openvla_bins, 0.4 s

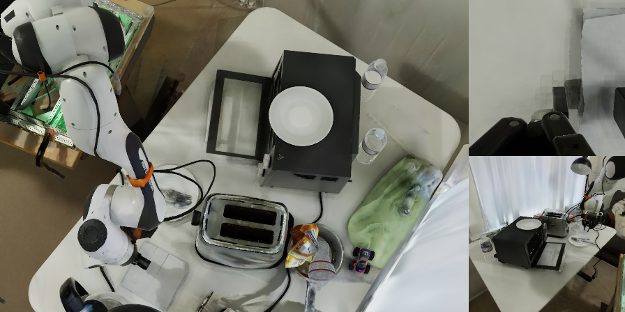R -276 290 1405, 10 35 93, 87 42 -25, 36. Camera 1449, 0 -31 -95

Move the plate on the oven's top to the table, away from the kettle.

125 120 112 129 127 129 104
